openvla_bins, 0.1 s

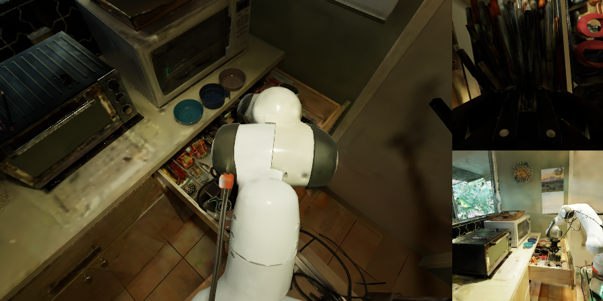R 152 -2 1076, -17 59 79, -61 -69 39, 14. Camera 1027, -1 -49 -87

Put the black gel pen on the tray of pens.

128 128 128 128 128 128 0
